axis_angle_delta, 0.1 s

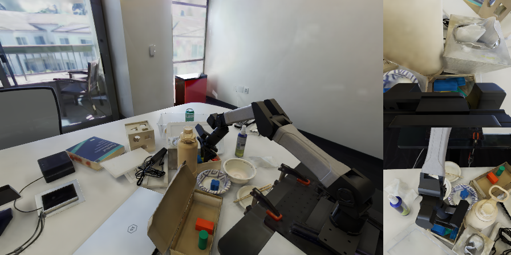R 563 -50 50, 33 55 -77, 88 -47 4, 44. Camera 45 524 637, 65 -60 -47, -67 -74 3

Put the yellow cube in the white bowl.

rotation: 0.63 -0.11 -0.77 0.1; gripper: 3.9
